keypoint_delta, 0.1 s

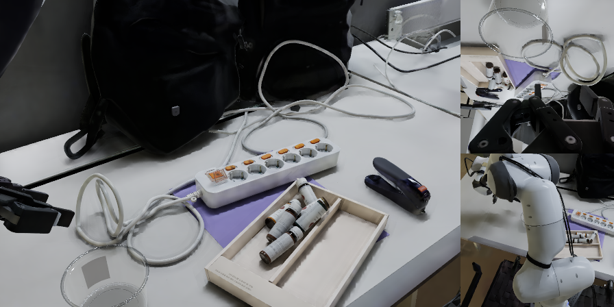R -233 377 446, 48 67 56, -78 3 62, 55. Camera 544, 0 55 84, 100 0 0

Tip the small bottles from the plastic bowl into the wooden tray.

R508452494528497475478506515
